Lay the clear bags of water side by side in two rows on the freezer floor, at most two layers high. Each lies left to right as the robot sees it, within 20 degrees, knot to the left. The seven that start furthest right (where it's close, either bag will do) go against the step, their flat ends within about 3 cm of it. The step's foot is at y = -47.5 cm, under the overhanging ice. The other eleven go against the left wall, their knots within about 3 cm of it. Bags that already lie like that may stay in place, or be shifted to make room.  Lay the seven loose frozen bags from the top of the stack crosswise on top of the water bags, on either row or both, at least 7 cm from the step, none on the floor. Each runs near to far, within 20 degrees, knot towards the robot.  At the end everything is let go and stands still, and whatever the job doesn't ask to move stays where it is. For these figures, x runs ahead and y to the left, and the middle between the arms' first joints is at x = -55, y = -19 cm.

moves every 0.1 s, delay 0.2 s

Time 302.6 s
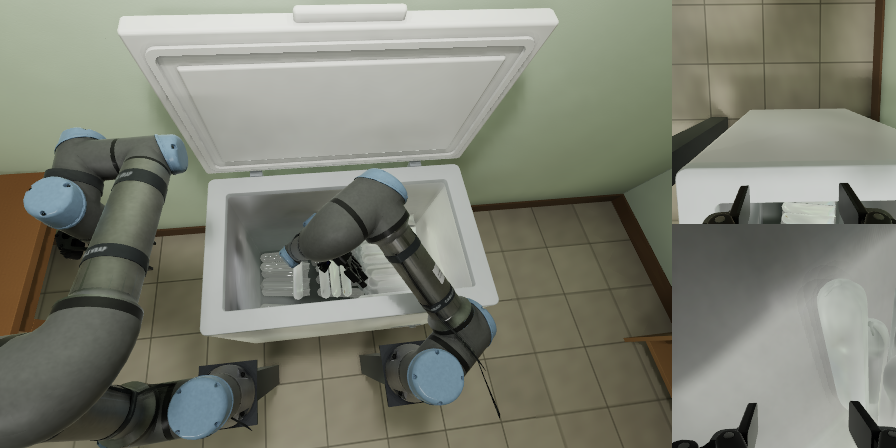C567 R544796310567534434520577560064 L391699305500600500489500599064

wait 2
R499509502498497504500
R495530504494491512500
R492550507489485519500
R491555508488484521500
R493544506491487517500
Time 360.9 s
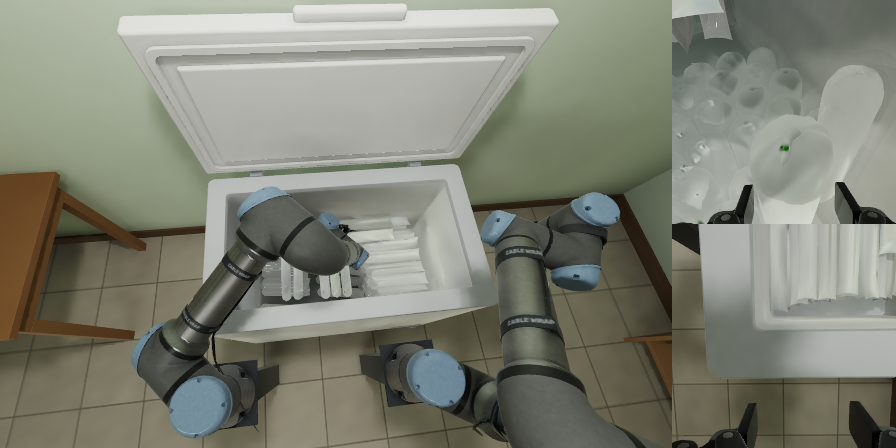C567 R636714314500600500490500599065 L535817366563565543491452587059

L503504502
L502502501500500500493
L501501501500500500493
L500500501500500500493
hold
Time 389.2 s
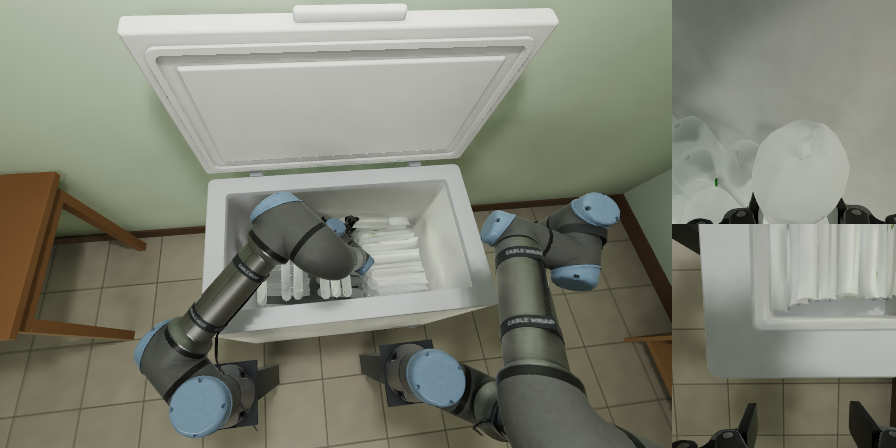C567 R636714314500600500490500599065 L538815383554553566517417553045

L499478496497497515490
L499481497498497513490
L499480497498497513490
L499479497497497514490
L499478497497497515490
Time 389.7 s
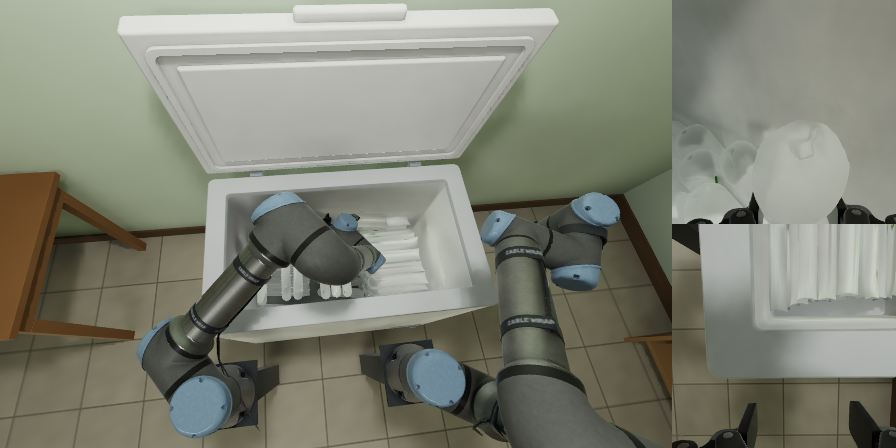C567 R636714314500600500490500599065 L538810382545561566526421556045

L499476497496497517490
L498475497496496518490
L498476497496496517490
L498475497496496518490
L498475498496496519490
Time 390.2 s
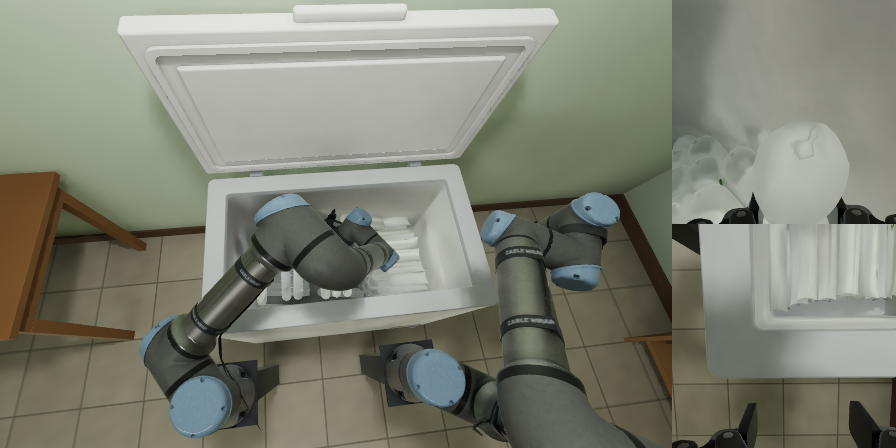C567 R636714314500600500490500599065 L537804381532569565536428559045

L498478498496496517490
L499477499497497513490
L499477499498498508490
L499477499499499505490
L500481499
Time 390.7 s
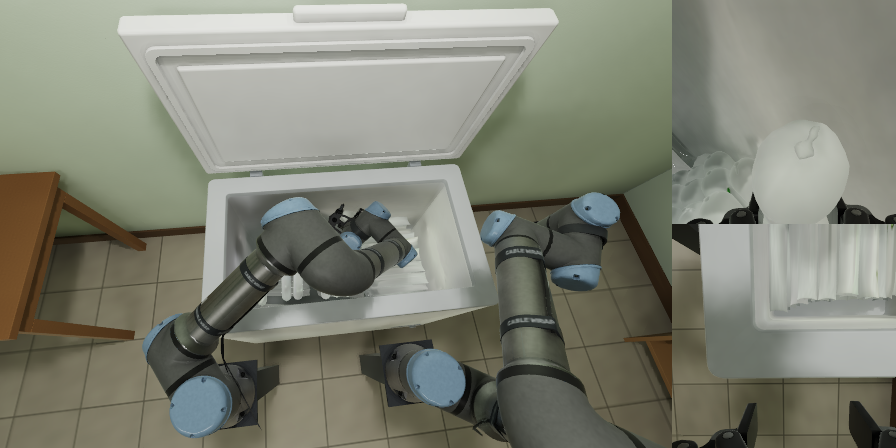C567 R636714314500600500490500599065 L536796380515577562546438564045

L501485500
L501491500
L501495500
L501497500
L501498500
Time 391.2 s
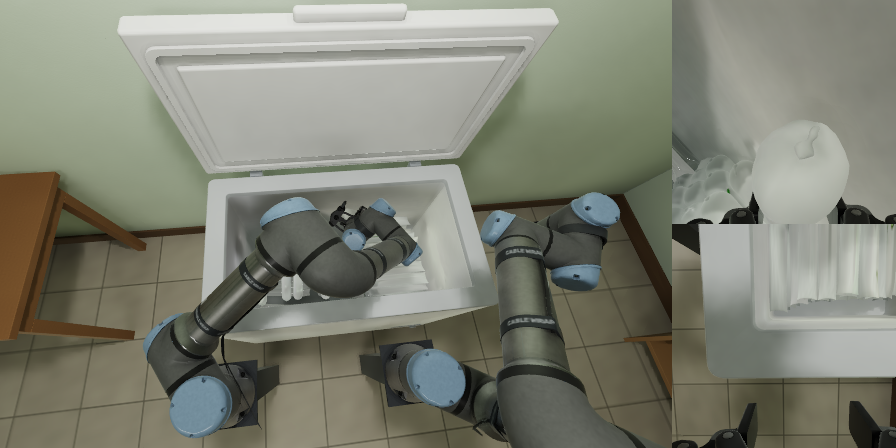C567 R636714314500600500490500599065 L536792380514577562547440565045

hold
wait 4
L497501500499499499490
L489503498498496498490
L476505495496491496490
L460507490493485495490
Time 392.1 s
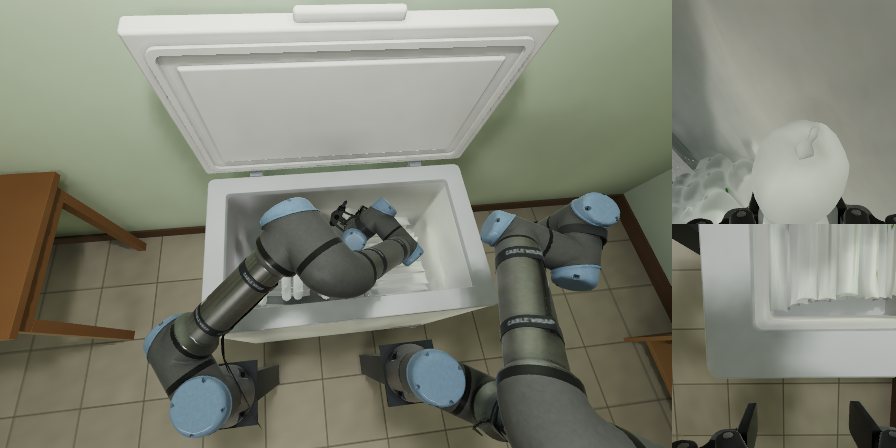C567 R636714314500600500490500599065 L536791380514577562547440565045

L444509485490478493490
L430510480488472491490
L419510474487466490490
L409510468486461489490
L403509462486457489490
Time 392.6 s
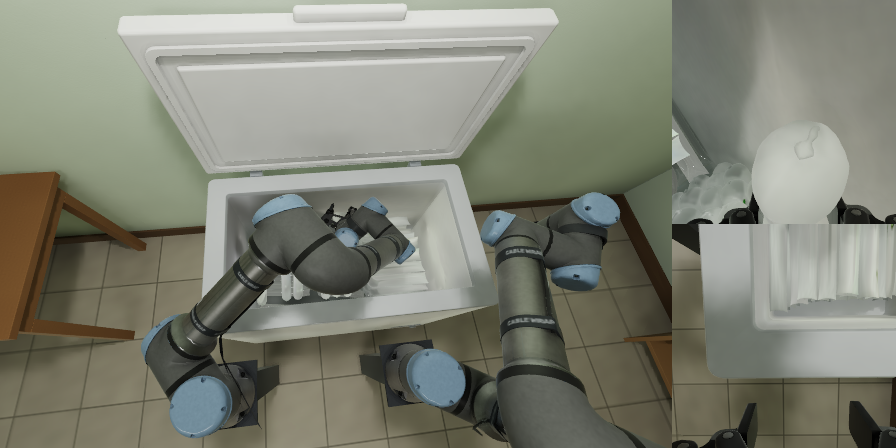C567 R636714314500600500490500599065 L524793377508581558531443576045

L399507457486455490490
L399505453487453490490
L401503450488453491490
L405501448489453492490
L412499448490455493490
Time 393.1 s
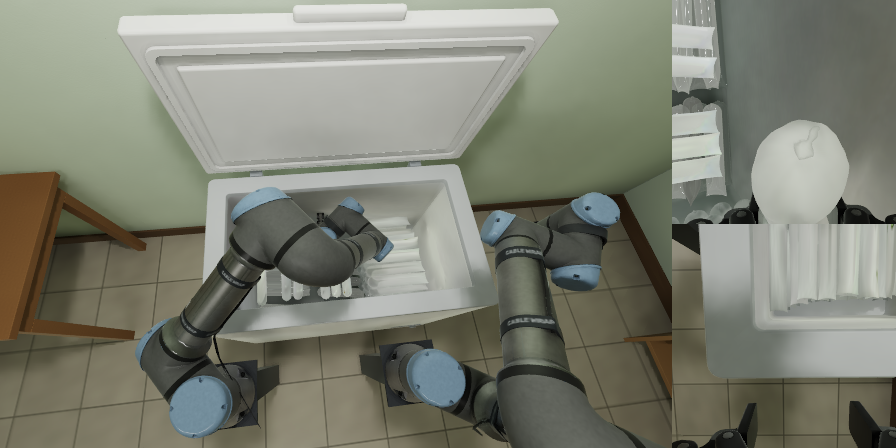C567 R636714314500600500490500599065 L493796364493589545483455587045

L421498450491459495490
L432497455493464496490
L445497462495471498490
L460497471496478498490
L474498481497486499490
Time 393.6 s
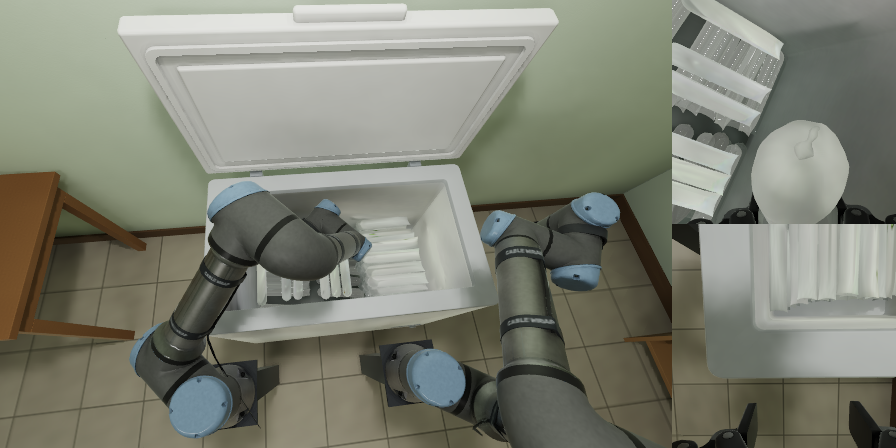C567 R636714314500600500490500599065 L470796351483593532447464577045

L484499488498492500490
L491499494499496500490
L495500496
L497500498
L498500498
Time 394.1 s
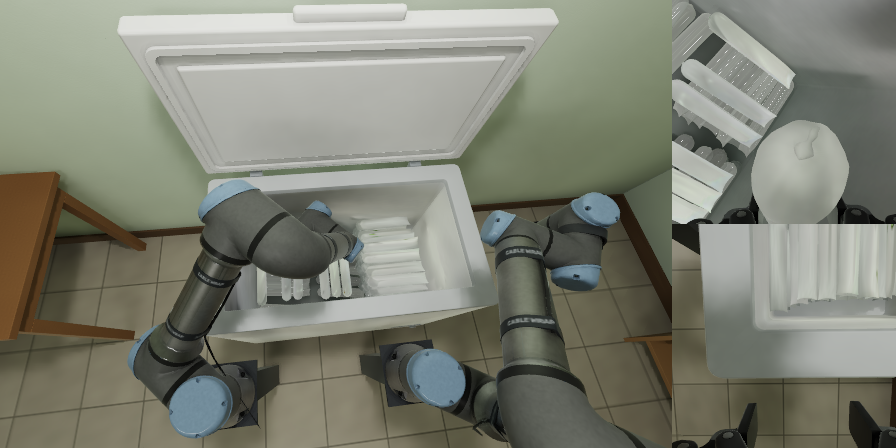C567 R636714314500600500490500599065 L463795346480594527436466569045

L498500499
hold
hold
hold
hold
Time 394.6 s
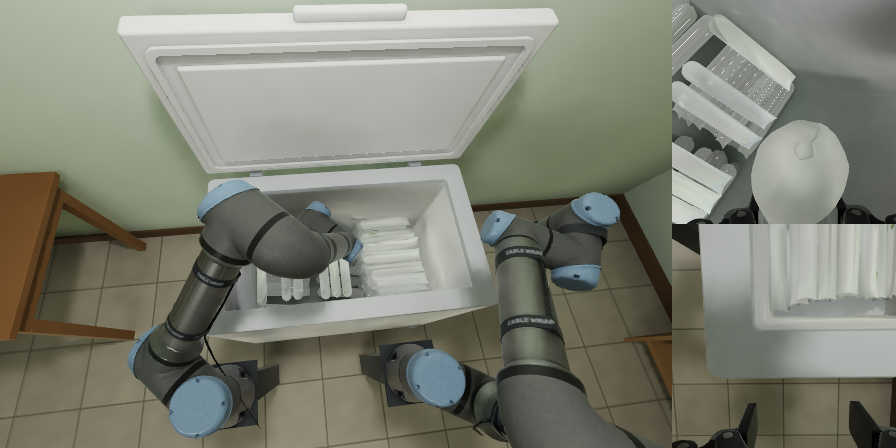C567 R636714314500600500490500599065 L462795345479594527436466569045

L499508502500497499490
L495529505499490495490
L487560508498478491490
L476596509496466486490
L465627507495455482490
L469607504496462485490
L462622497496457483490
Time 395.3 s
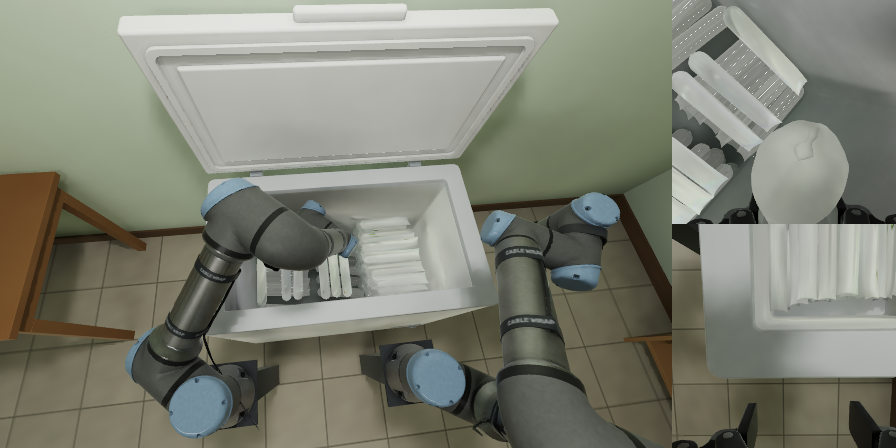C567 R636714314500600500490500599065 L459807347482596522424472558045

L457629489495454483490
L465604489496463486490
L462607482495462486490
L465598478496465488490
L470583479496470490490
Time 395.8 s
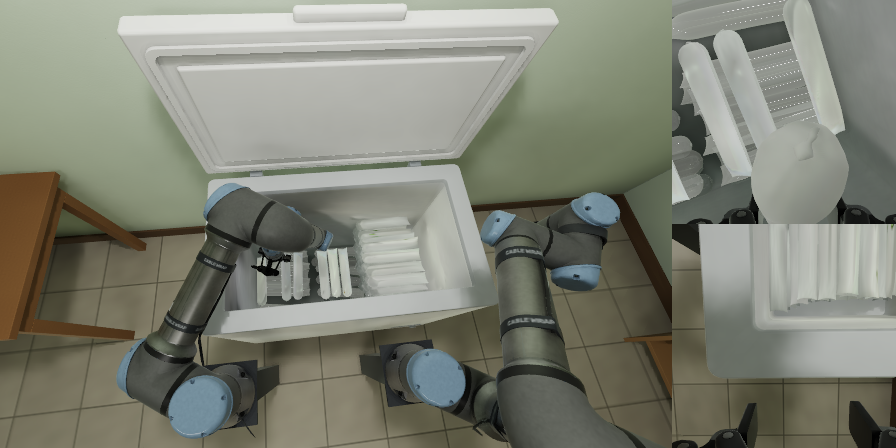C567 R636714314500600500490500599065 L447845346492599511402490516045

L479560483497479493490
L487537488498487495490
L493521493499493497490
L497511496499497499490
L498506497
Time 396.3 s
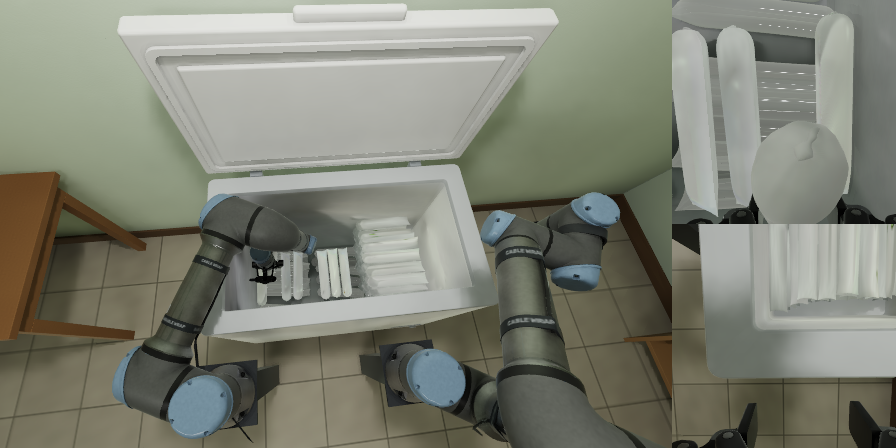C567 R636714314500600500490500599065 L440864342498600507400499492045

L499504498
L499502498
L500501498
hold
hold
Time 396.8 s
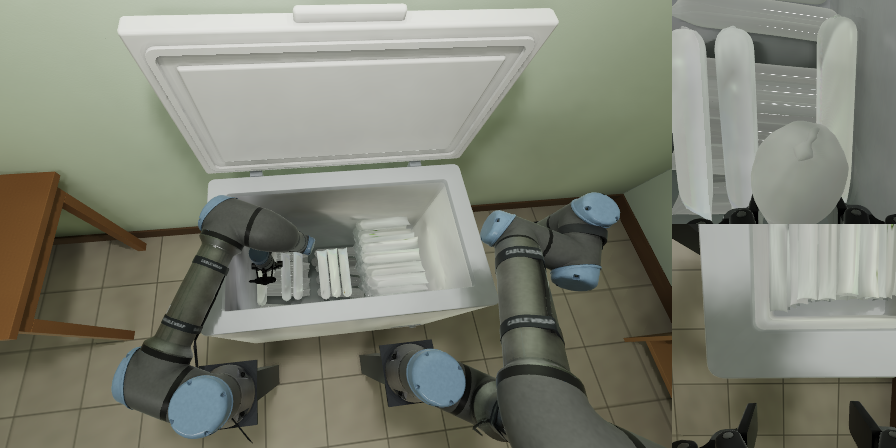C567 R636714314500600500490500599065 L440866341499600507400499490045

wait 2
L500505500
L500511501
L500517502
L499521502
L500521497
L500520493499499500490
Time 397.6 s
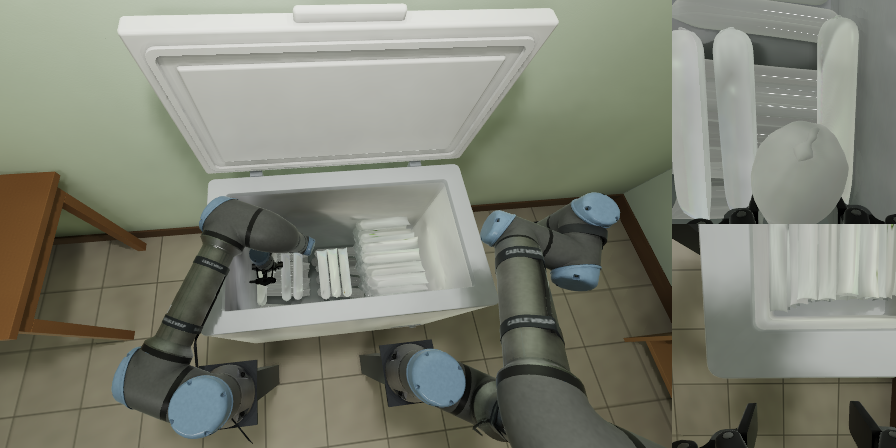C567 R636714314500600500490500599065 L440869341499600506400499490045

L500515492
L501515490
L502515488499500499490
L502512490
L502514490
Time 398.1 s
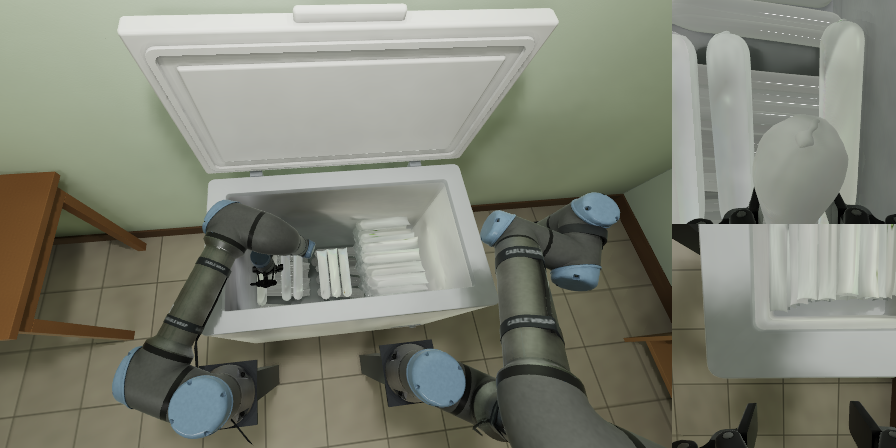C567 R636714314500600500490500599065 L440874338498600505401499490045

L502515489499500499490
L502514491
L502516490498500500490
L502517490
L501515491
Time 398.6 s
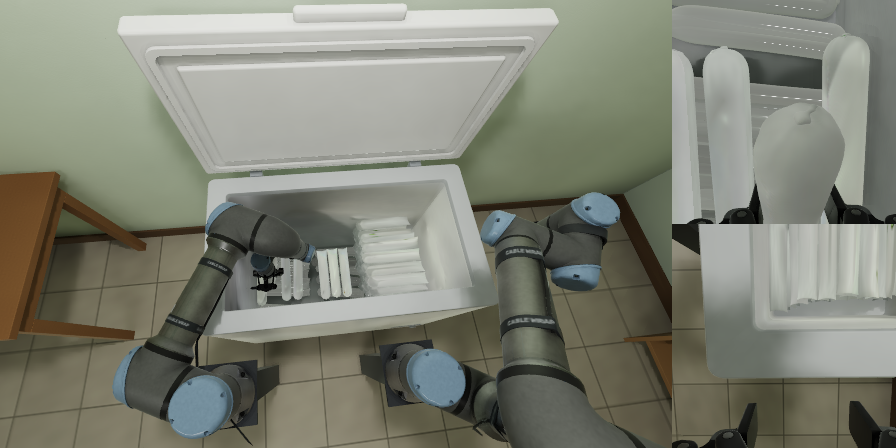C567 R636714314500600500490500599065 L440878335499600504401500490045

L501516491498500500490
L501518491
L501516493
L501517492498499500490
L501518492
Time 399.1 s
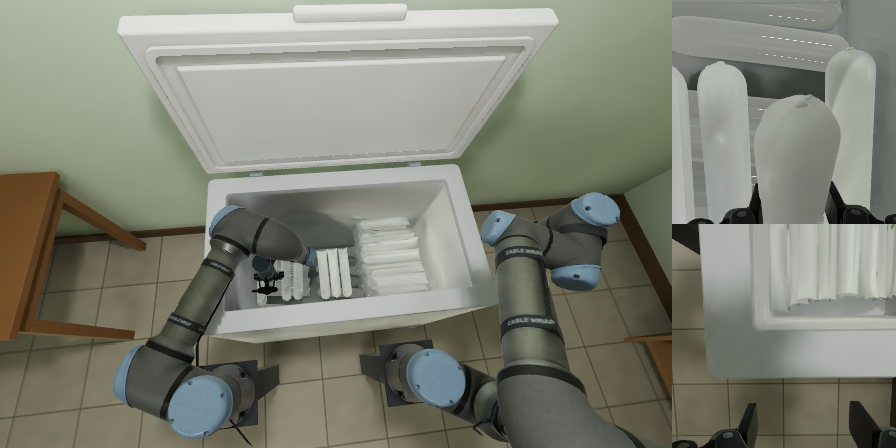C567 R636714314500600500490500599065 L441882331499600501400499490045

L501516494
L501517494498500499490
L501519494
L501516495
L501518495499500500490
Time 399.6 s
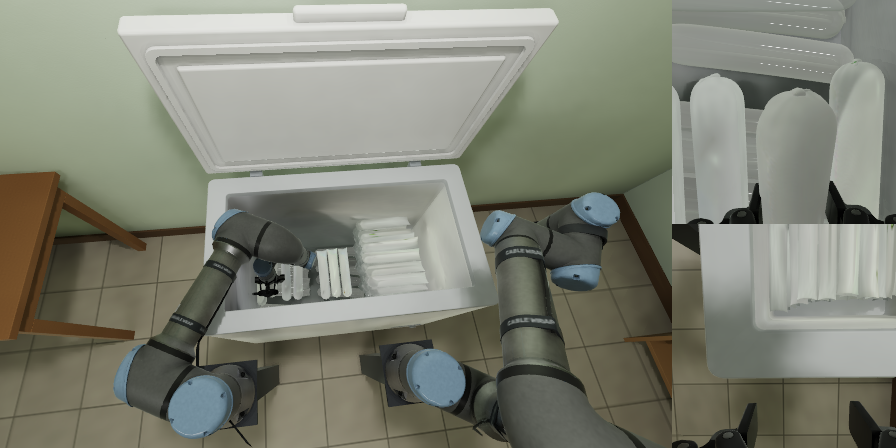C567 R636714314500600500490500599065 L441887329499600499401499490045

L501519495498500500490
L501517496
L501518496
L501518496498500500490
L501517497
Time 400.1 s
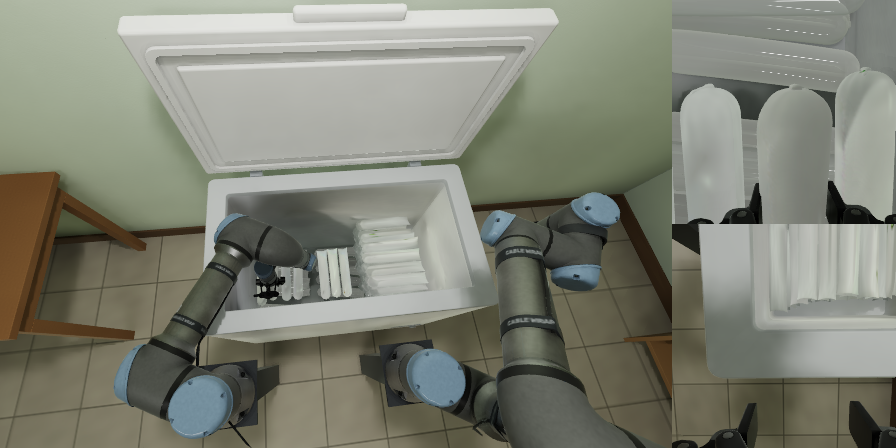C567 R636714314500600500490500599065 L441893327499600497401499490045

L501515497
L500513497498499499490
L500512497
L500508498499499499514
L500506499499500500512
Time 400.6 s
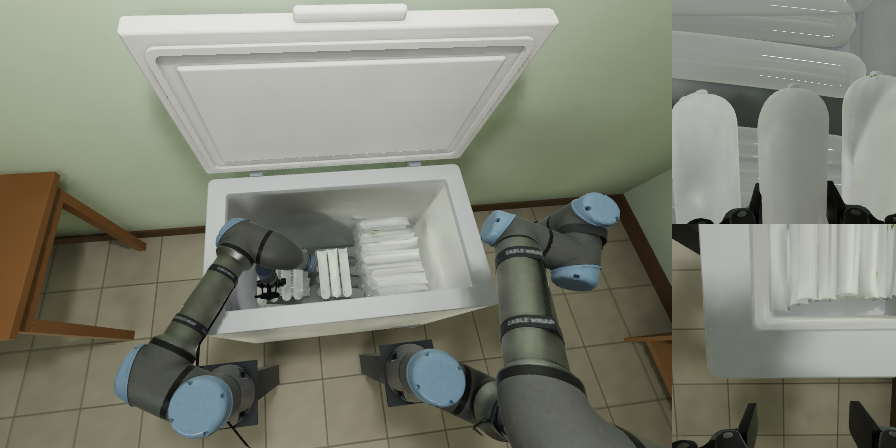C567 R636714314500600500490500599065 L441897326499600496401499490044

L499503500500500500512
L499502500500500500512
L499501500500500500512
hold
hold
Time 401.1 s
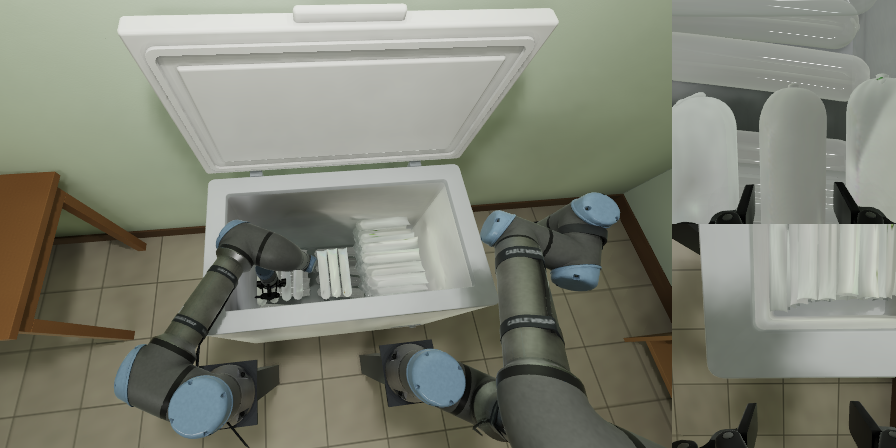C567 R636714314500600500490500599065 L442899325500600495401499490056

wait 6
L500494500
L500488501
L500482501
L501477502
L502480504
L502479504501500500508
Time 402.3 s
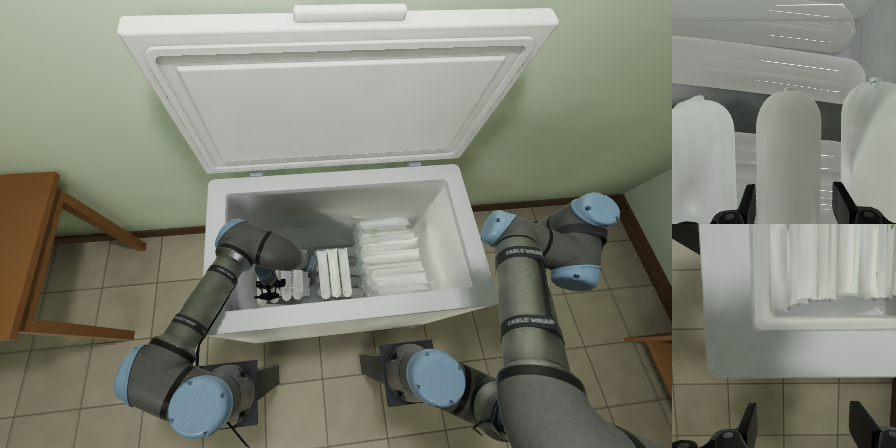C567 R636714314500600500490500599065 L441897325500600494401499490056

L502478504501500500508
L501477504500500500508
L502475504500500500508
L502477503
L501476503
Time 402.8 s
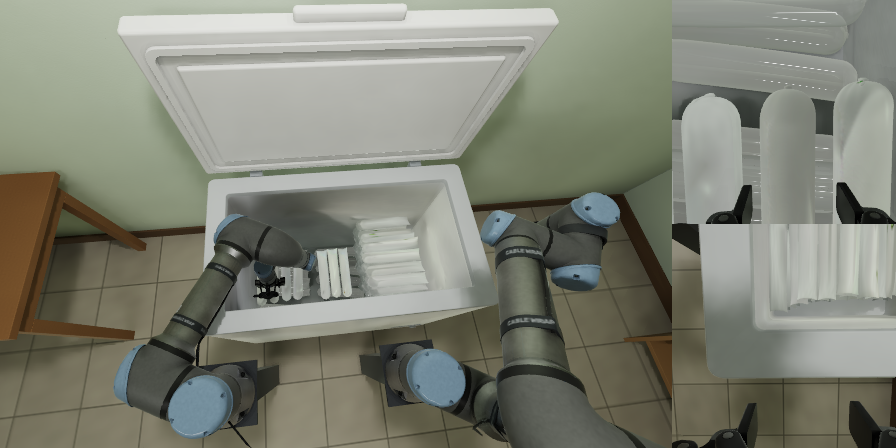C567 R636714314500600500490500599065 L441891325500600494401499489064

L501476503
L501475503
L502474504
L502476504
L502482503
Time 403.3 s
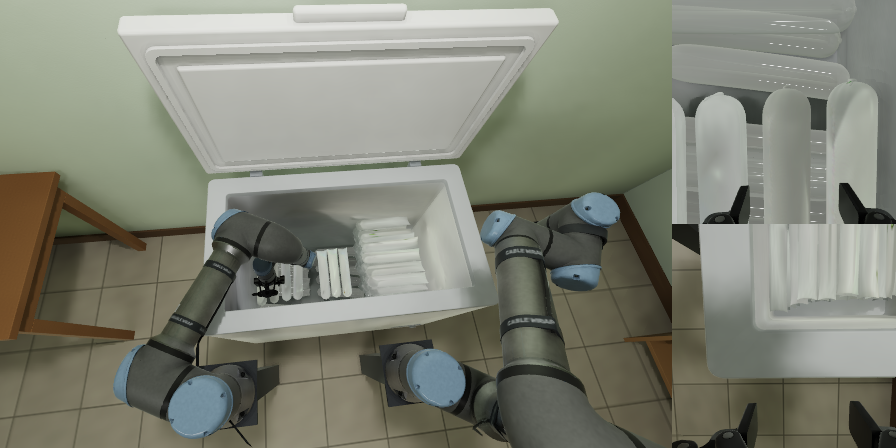C567 R636714314500600500490500599065 L441884325499600494401499489064

L502487503
L501492502
L501495502
L501497502
L502498503
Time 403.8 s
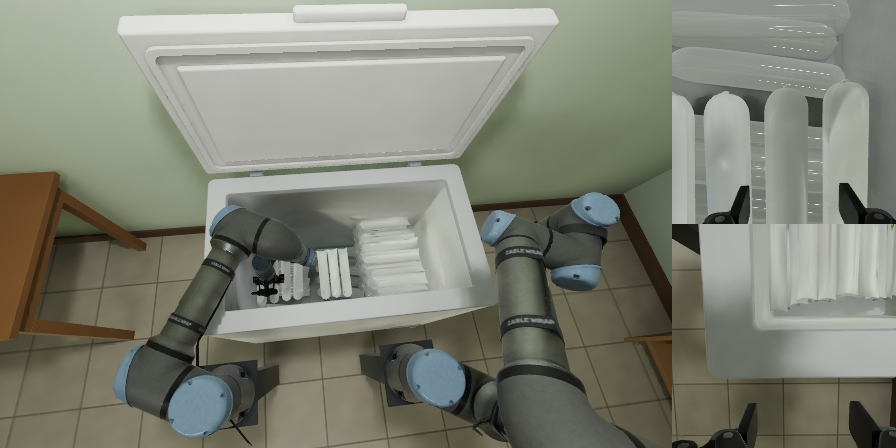C567 R636714314500600500490500599065 L441880326499600494401499489064

L502498503
L501499502
hold
hold
hold
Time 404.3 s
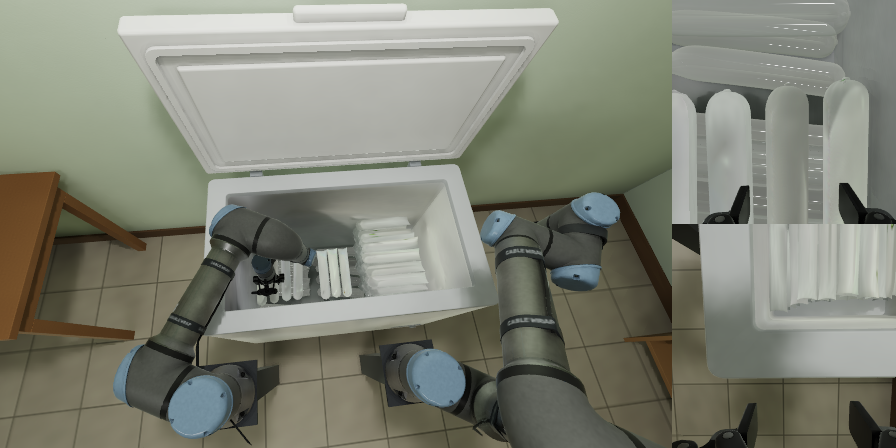C567 R636714314500600500490500599065 L441879326500600495401499489064

hold
L501498500500501500500
L504490503500505500500
L508479507500510499500
L514464511501517499500
L519449515501523499500
L524435517501530499500
L527422517501536499500
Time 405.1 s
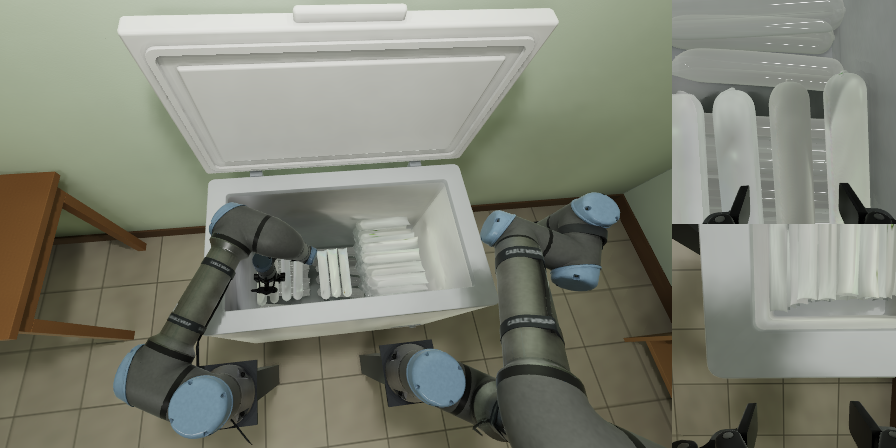C567 R636714314500600500490500599065 L444873328500600495400500499064

L530411515501541499500
L531403512501545499500
L531396508501548499500
L531392503501550499500
L529390497501551499500
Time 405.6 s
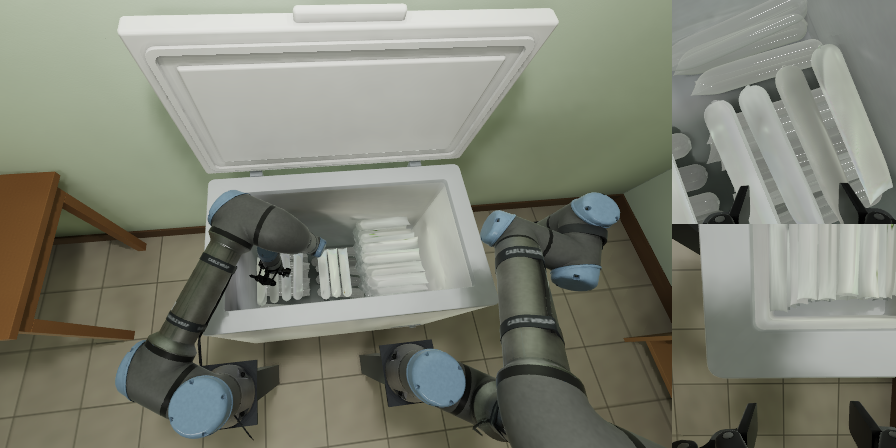C567 R636714314500600500490500599065 L452848333500600496408501539064

L527391491501552499500
L523394486501551499500
L519399481501550499500
L516407478501547499500
L512416476501544499500
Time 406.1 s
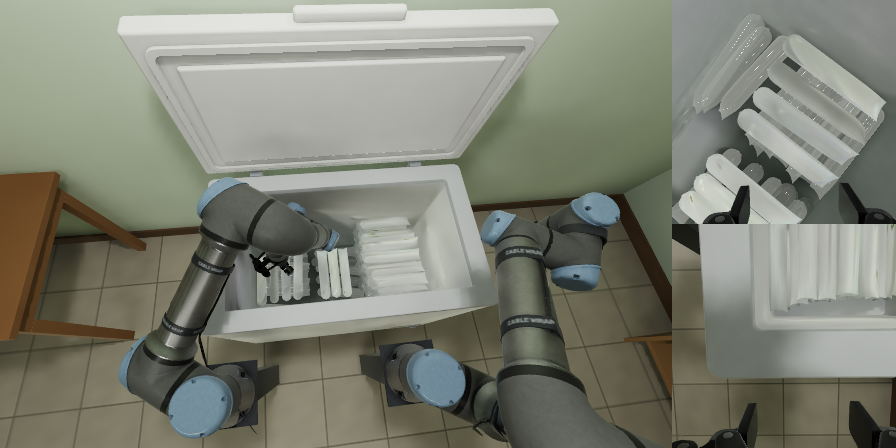C567 R636714314500600500490500599065 L461815332499600498441501581064

L509426476501539499500
L506438477501534499500
L504451480501527500500
L502465485501520500500
L501478490501512500500
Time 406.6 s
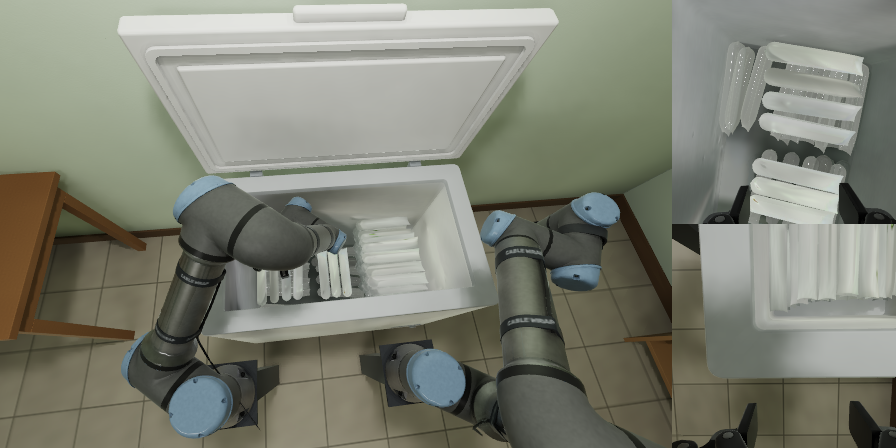C567 R636714314500600500490500599065 L464794326500600499476501597064

L500487494500507500500
L499493497500503500500
L499497498
hold
hold
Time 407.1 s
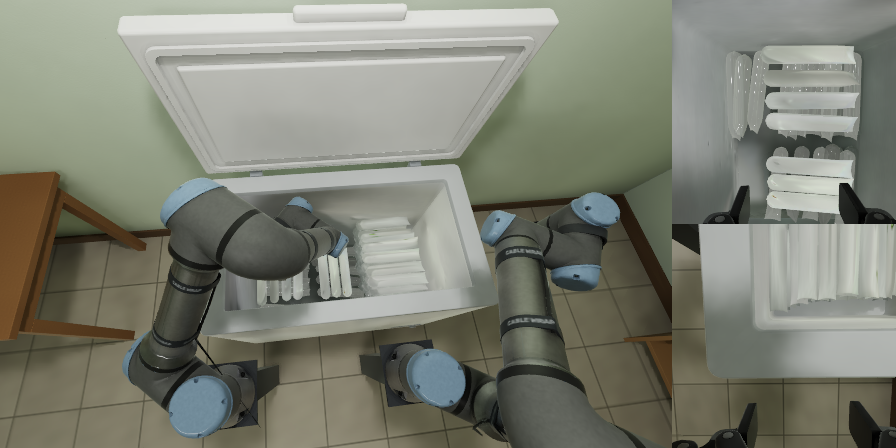C567 R636714314500600500490500599065 L464787323500600500489500599064

hold
hold
hold
hold
hold
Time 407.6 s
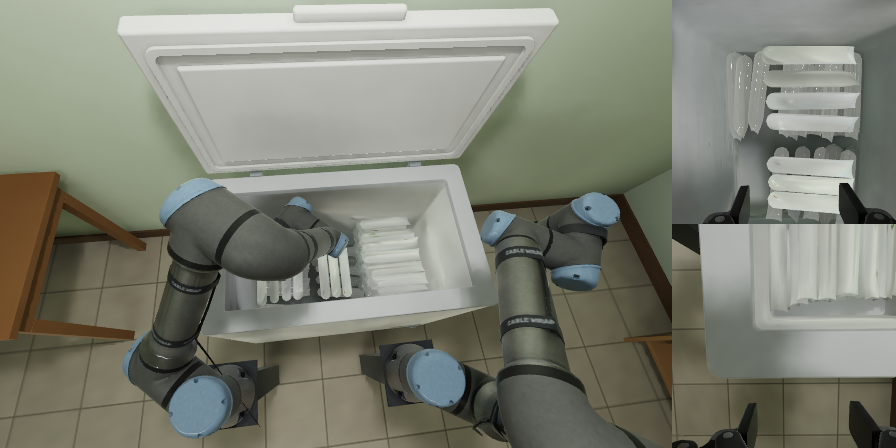C567 R636714314500600500490500599065 L464786323500600500489500599064

hold
hold
hold
hold
hold
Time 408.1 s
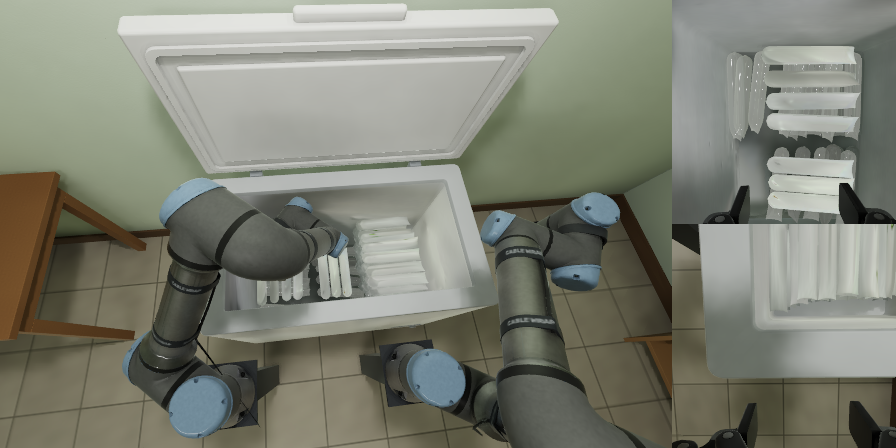C567 R636714314500600500490500599065 L464786323500600500489500599064

hold
hold
hold
hold
hold
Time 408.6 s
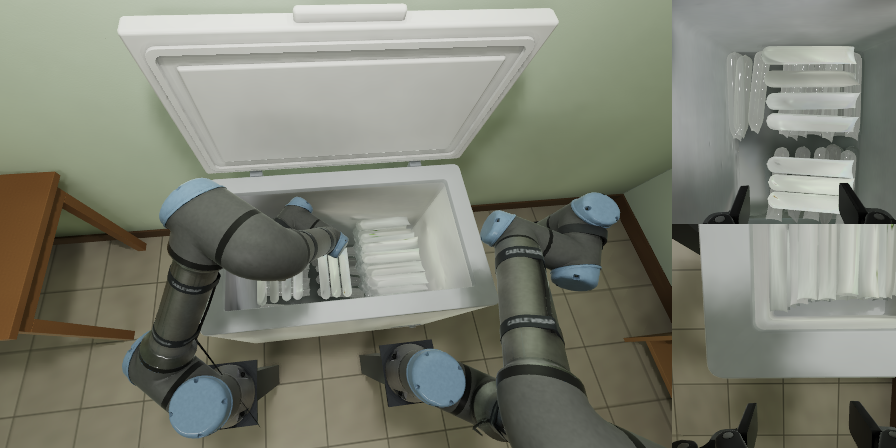C567 R636714314500600500490500599065 L464786323500600500489500599064

done
